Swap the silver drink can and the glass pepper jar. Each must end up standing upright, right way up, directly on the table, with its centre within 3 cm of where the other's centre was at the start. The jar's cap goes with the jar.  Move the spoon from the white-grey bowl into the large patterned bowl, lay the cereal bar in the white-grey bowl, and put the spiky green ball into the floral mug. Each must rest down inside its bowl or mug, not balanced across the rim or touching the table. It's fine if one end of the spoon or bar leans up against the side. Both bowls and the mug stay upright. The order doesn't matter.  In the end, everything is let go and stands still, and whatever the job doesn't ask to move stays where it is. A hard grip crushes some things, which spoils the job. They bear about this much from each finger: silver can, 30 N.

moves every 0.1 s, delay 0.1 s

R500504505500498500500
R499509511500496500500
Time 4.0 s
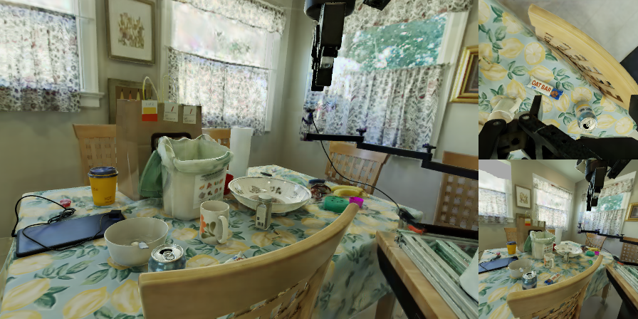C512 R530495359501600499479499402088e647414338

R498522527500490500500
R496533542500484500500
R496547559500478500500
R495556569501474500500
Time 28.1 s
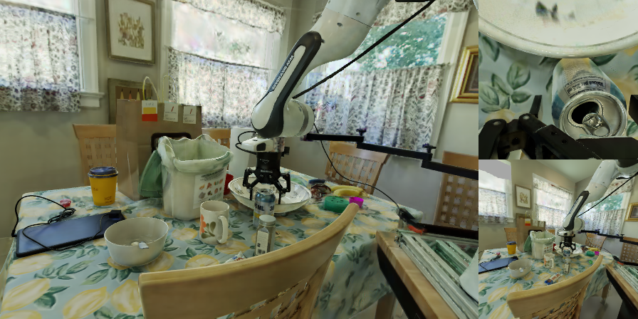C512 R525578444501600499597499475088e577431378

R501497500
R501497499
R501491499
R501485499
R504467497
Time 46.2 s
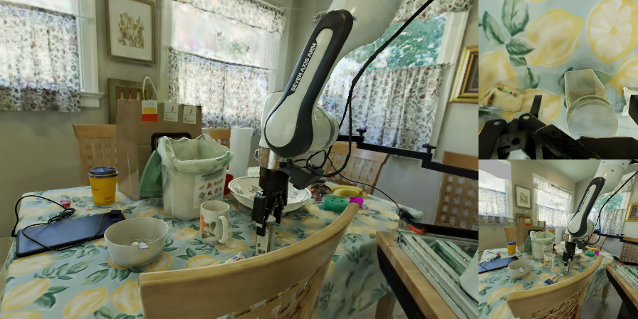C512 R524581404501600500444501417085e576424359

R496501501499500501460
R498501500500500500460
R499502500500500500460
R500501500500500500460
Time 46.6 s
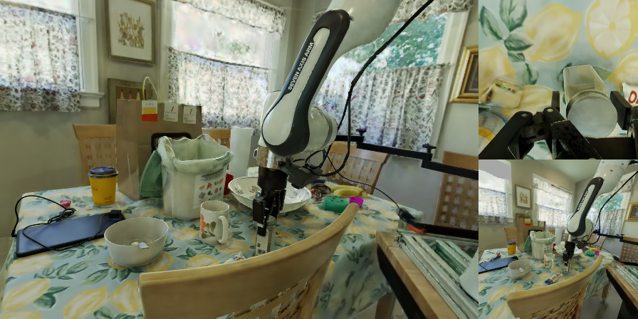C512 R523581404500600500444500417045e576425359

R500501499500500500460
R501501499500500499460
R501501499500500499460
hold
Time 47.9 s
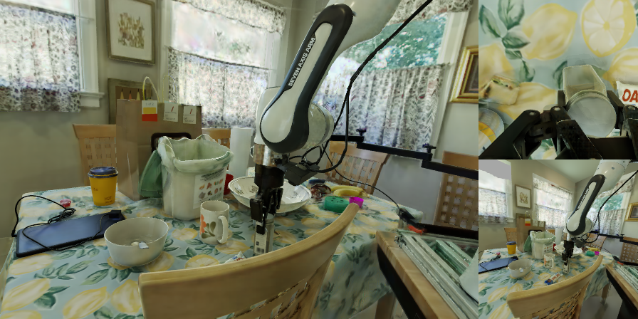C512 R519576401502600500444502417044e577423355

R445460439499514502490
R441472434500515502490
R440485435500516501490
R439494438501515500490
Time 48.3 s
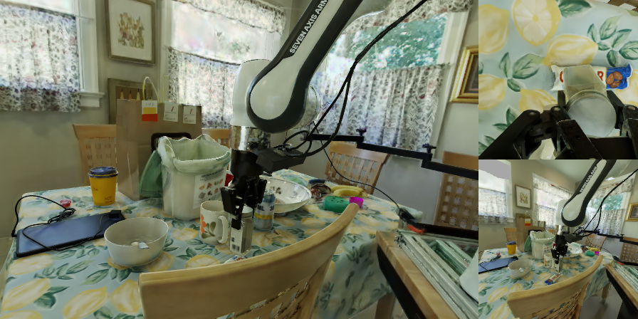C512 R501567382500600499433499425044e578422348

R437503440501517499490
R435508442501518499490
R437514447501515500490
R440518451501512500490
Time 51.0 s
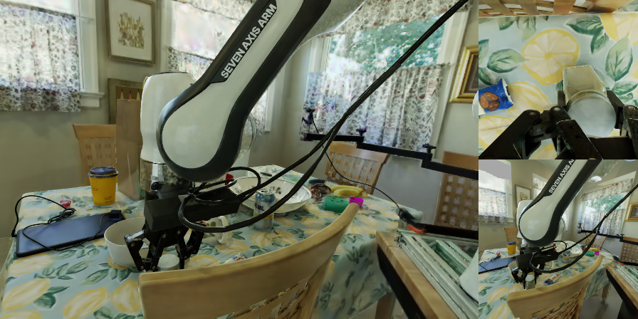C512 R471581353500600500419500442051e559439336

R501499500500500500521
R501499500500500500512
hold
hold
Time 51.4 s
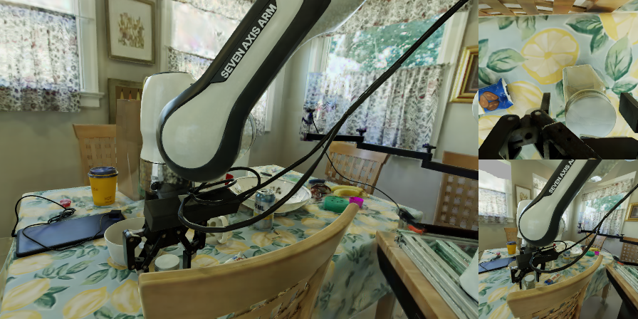C512 R471581353500600500419500442072e559439336

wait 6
R501492500
R501485500
R496465505
R492447511
R480444528500505498488
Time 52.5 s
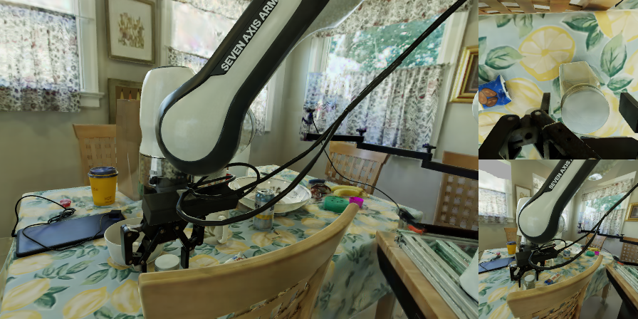C512 R469575354498600500418498442072e560437337

R469449542500510498488
R460472552501513497490
R456496557502515497500
R465517544502510497500
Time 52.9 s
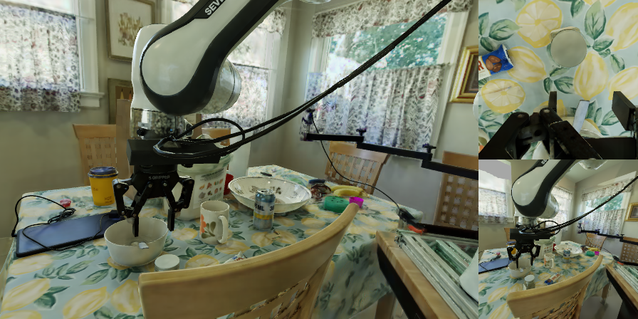C512 R460561366497600498412497452060e561436340

R474531528502506497500
R484530512501502497500
R489521501
R492510498
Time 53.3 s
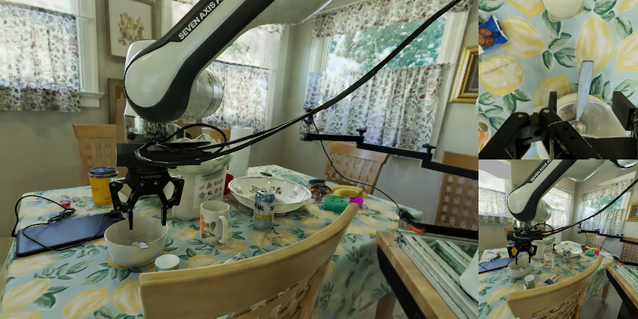C512 R455568374499600500410499457060e556443343

R494503498
R496500499
R498501499
R498502500
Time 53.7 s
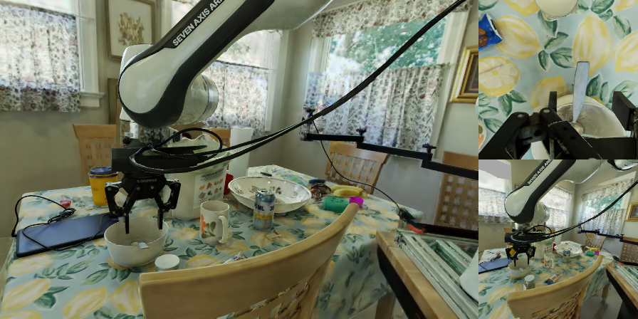C512 R454568373499600500410499457060e554445343

R499503501
R499503501
R500502501
hold
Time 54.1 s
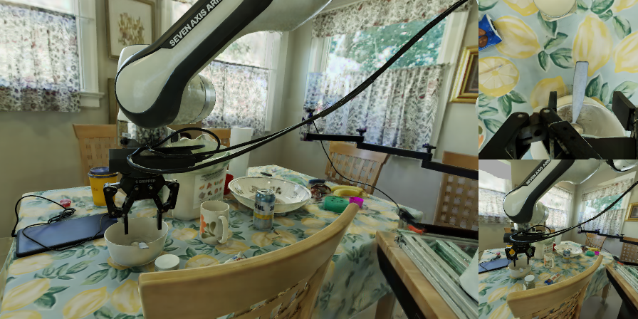C512 R453569374500600500410500457060e554445343

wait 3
R500505501
R499512503
R498523505
R497533506
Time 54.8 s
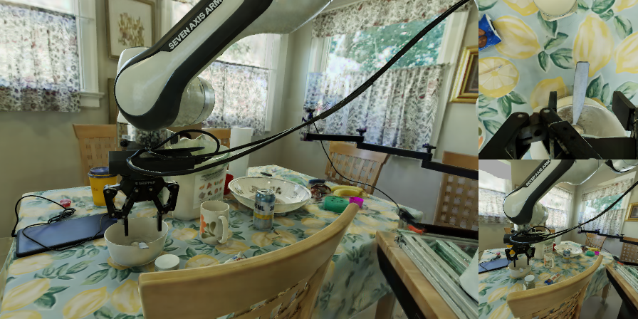C512 R454571374501600499410500457060e553447344

R496533505
R494529504
R493519503
R493509502501499502500
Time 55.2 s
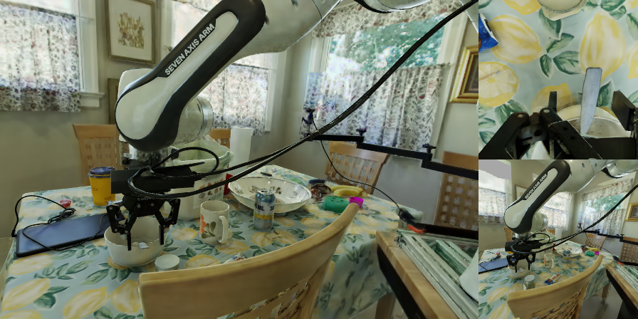C512 R454579375502600499409502458060e550451345

R493503502501499502500
R494500502501499503500
R495500502501499502460
R497501502501499502460
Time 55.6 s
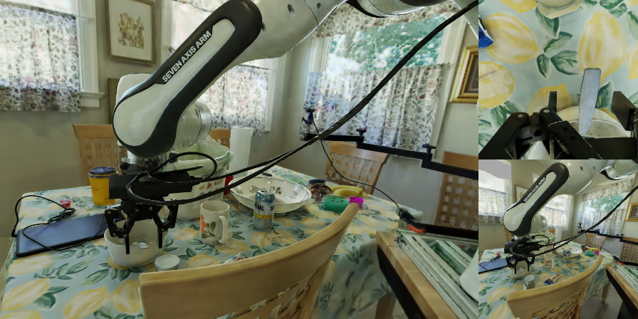C512 R453580375502600499409501458057e550452345

R498501502501499502460
R499501501501499501460
R500501501500499501463
R501501500500499500473
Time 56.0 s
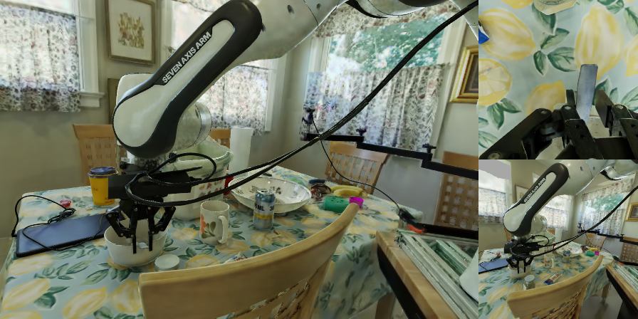C512 R452580375500600500409500458018e550452345

R501500500500499500483
R502500500500499500484
R502500500500499500484
R502500500500500500484
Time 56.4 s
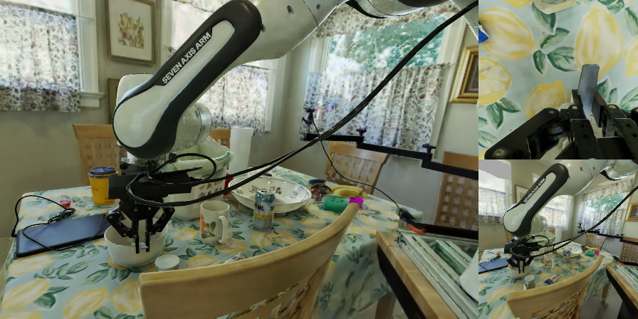C512 R452580375500600500410500457016e550452345

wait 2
R502500500
R502500500
R502494500
R502487500
R502468500
R502449500
R507428502
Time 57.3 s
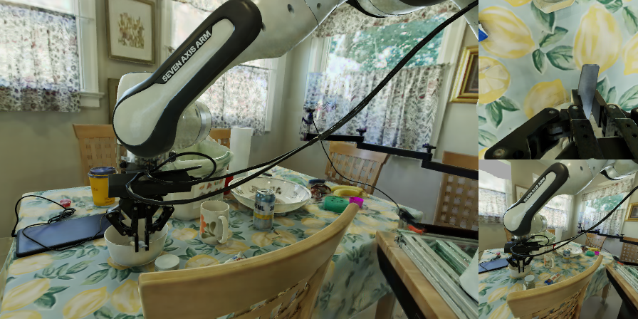C512 R451577376499600500410499457016e551450345

R514415502
R534420512
R552431520502500497490
R574453531502501497490
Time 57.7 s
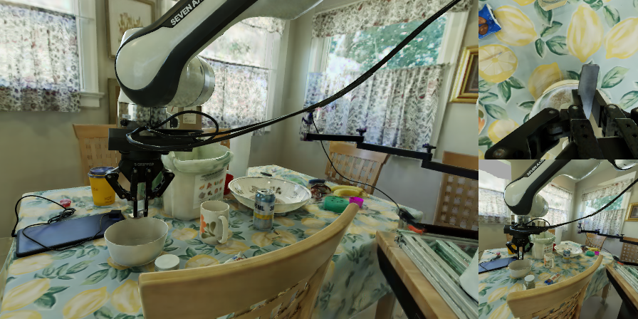C512 R453556379497600500410497458016e559440345

R588470536503502497490
R594485540503502498490
R595493540
R591497542502500500490
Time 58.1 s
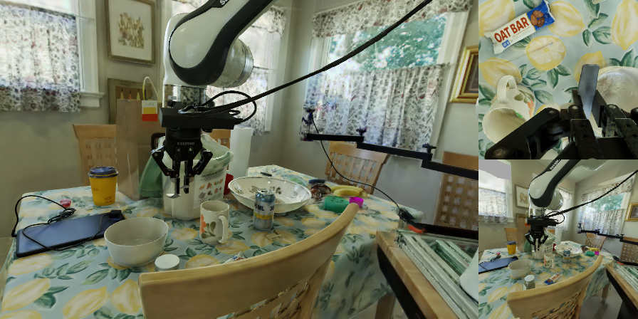C512 R476551392500600502408501460016e571427348

R587498544502500501490
R581497550502501501490
R575496555
R568496561505504502490
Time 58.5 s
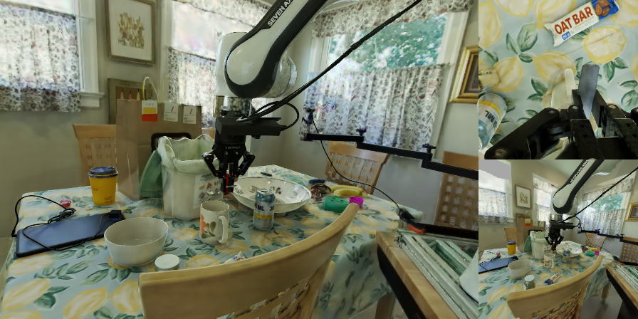C512 R501554407500600504407502462016e581420352

R562496565508506503490
R555497569511509504490
R549498571511510504490
R542498575511510504490
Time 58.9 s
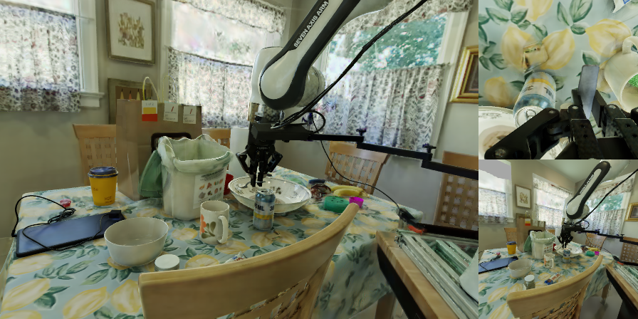C512 R519555429498599513404502471016e587418357

R537499579512511504490
R532506584513511503490
R529515586514512502490
R524533581512511501490
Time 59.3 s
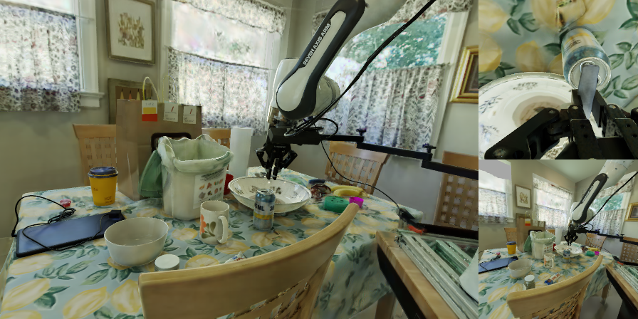C512 R532556451495597525401500484016e585421363

R518548578511510501490
R508562562507506500490
R501571548504502499490
R494564531
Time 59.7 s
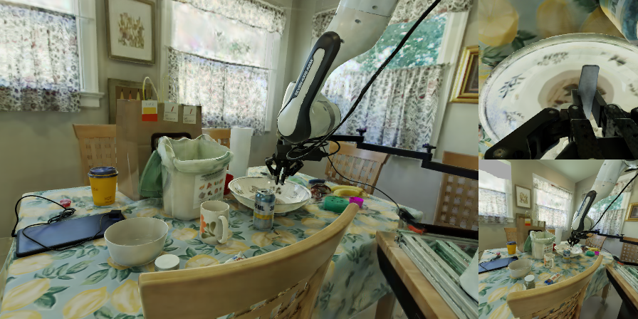C512 R541570468498594533400500493016e576430373

R489552521
R486536515
R485523512
R485514510
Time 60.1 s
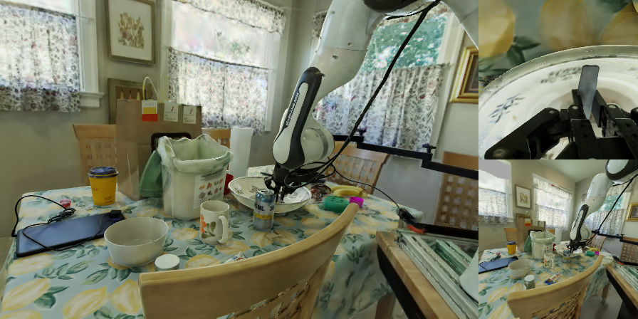C512 R542585471499594533400502492016e570440382

R487509510
R489506509
R490504508
R490503507
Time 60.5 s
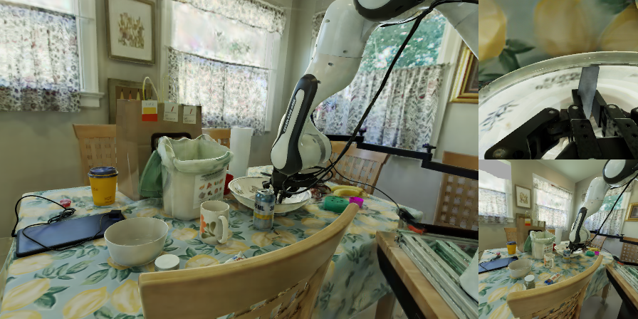C512 R541587471499594534400501492016e569442383

R490502507
R490501506
R490501506
R490501506
R492501506
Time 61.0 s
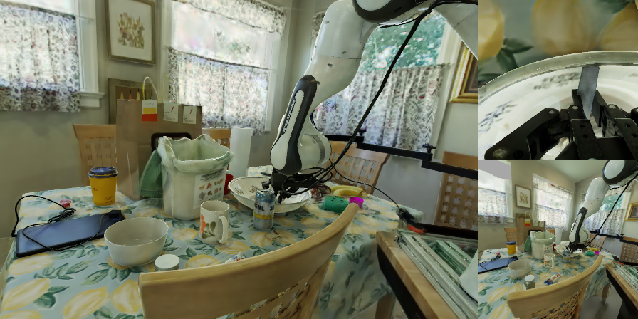C512 R540587472498594534400501492016e569443384

R495501505
R498501503
hold
hold
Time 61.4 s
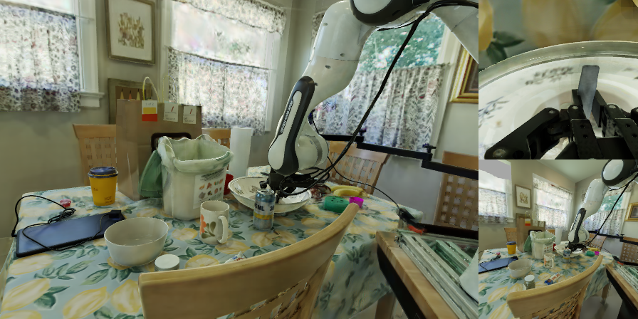C512 R538588474497594534400500492016e569444385

R501500498
R501499498
R501499498
R500499498
R500498499
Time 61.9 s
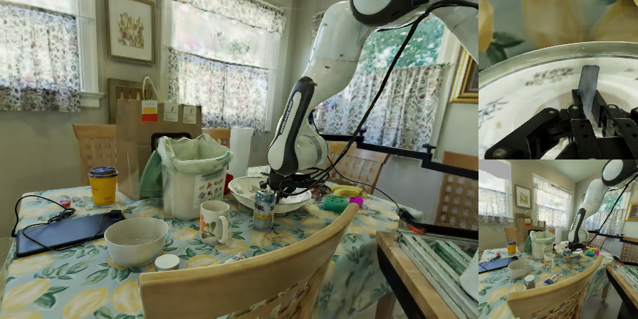C512 R539588473497594534400500492016e569444385

R500498499
R500498499
R500498499
R500498499500500500528
R500498499500500500528
R500498499500500500528
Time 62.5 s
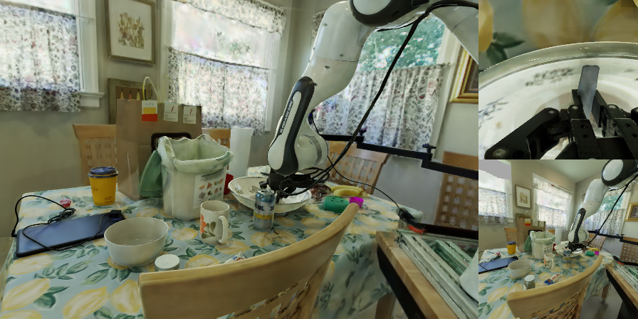C512 R538588473497594534400500492025e569444385

R500498499500500500519
R501499499500500500510
hold
R501500498
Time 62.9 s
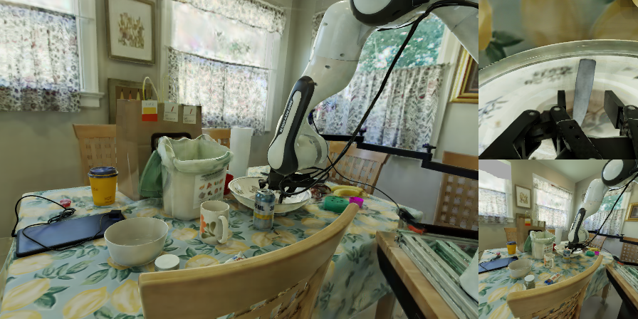C512 R538588473497594534400500492044e569443384

R501500498
R501500498
R501500498
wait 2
R501493498
R501485498
R499465492
R497448486
R489435466497505501500
R482429447494509502500
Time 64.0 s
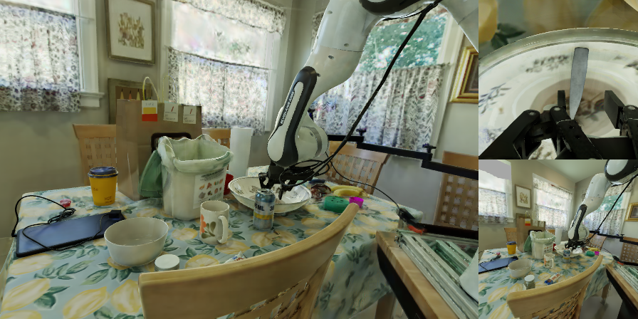C512 R537577472498594534400501492044e571437377

R475437426488517505522
R471448413483523506522
R471462408482525507519
R472471410482526506510
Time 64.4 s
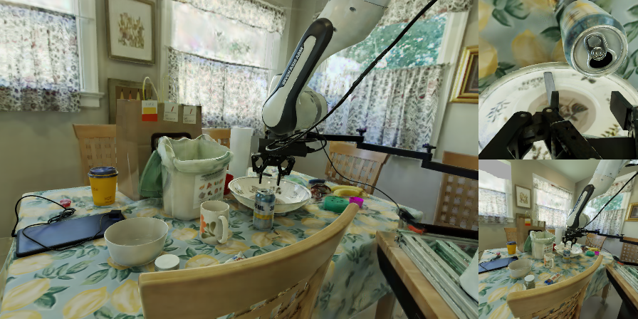C512 R526561448499598520400497509065e578425362

R472477413484526506500
R471480415484526505500
R469485416484526505500
R467488416483527506500
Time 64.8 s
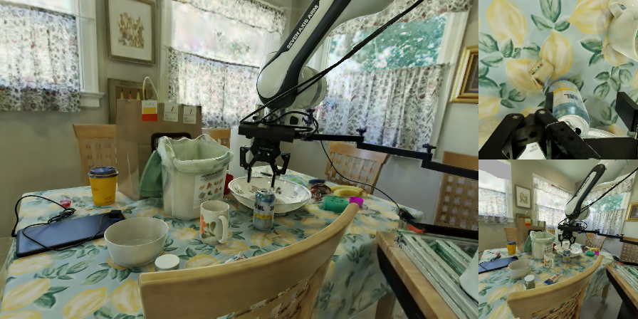C512 R516555420496600502406496533066e585418355

R466503418482530506500
R466516420480533506500
R472542435486525504500
R477563450493516501500
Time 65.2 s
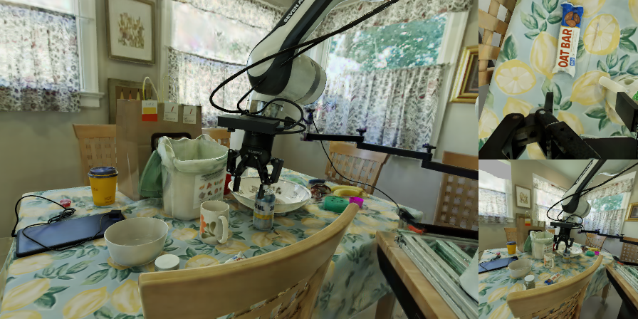C512 R506557392486597481418499557066e585418351

R485578476500509499500
R490586494504505498500
R493574510505503497500
R491557518505502498500
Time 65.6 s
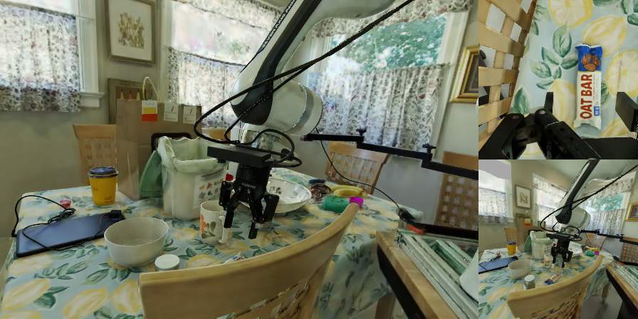C512 R504577380486597479422502562066e575424348

R488535521504502500500
R487519519504502501500
R488510517503502501500
R489506516503502501500
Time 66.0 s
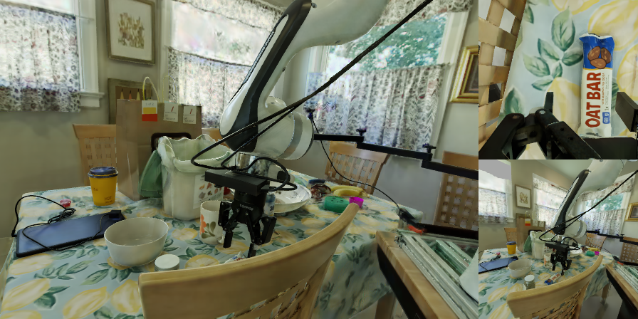C512 R504584381487597480422502562066e568430349

R491506514503502501500
R492507514503502501500
R494508512503502500500
R496508509
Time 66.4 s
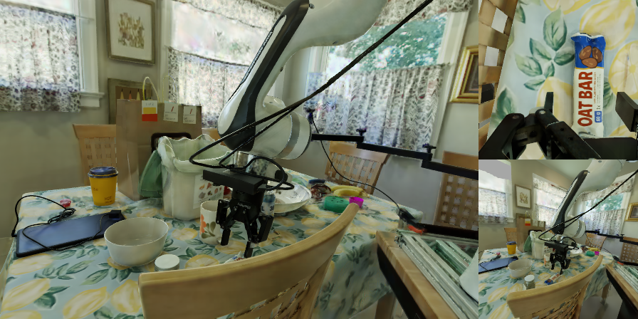C512 R502584384485597482422500563066e567431349

R498506505
R499503501
hold
R500498499
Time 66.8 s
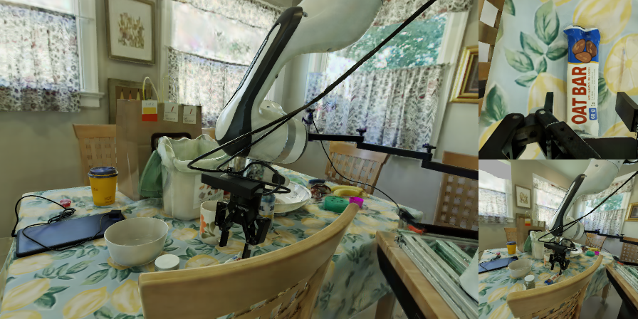C512 R501586385486598483422500563066e565432350

R500497499
R501497499
R501497499
R501497499
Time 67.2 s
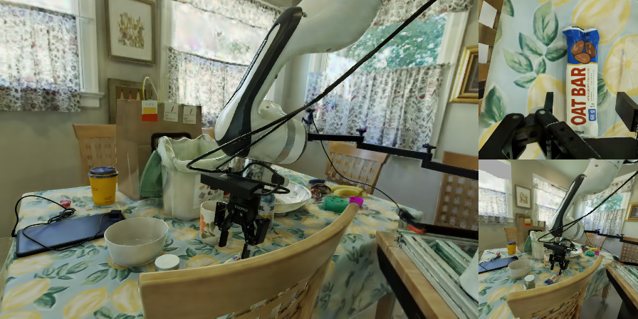C512 R501586385486598483423500564066e565432350

R501497499
R501497499
R501497499
R500503499
R499509500
R499520500
R499531500
R499534502
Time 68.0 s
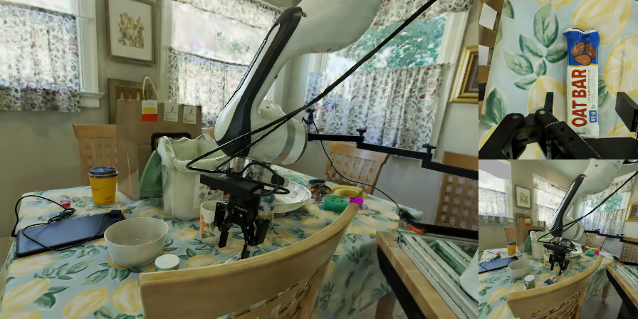C512 R501587384486597483424500564066e564433350

R498534504
R497526505
R496518505
R496511504
